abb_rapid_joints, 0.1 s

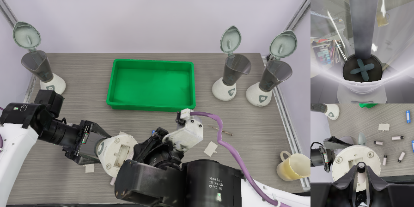R joints 80 94 117 -80 48 95, 166 34 350, 79 23 -56, -19 -78 -60, 13. L joints -5 79 74 -83 46 -70, 201 143 245, -5 -72 -69, 91 -32 27, 62. Camera -3 7 850, 50 -1 -86, -1 -100 1
T_ROB_R: MoveAbsJ [80.2,94.5,117.2,-79.8,48.4,94.8], vmax, fine, tool0;
T_ROB_R: g_MoveTo 13.3;
T_ROB_L: MoveAbsJ [-4.6,79.4,74.2,-83.4,45.9,-69.5], vmax, fine, tool0;
T_ROB_L: g_MoveTo 61.5;

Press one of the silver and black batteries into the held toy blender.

T_ROB_R: MoveAbsJ [80.3,95.1,118.0,-80.3,48.2,95.1], vmax, fine, tool0;
T_ROB_R: g_MoveTo 0.0;
T_ROB_L: g_MoveTo 20.7;
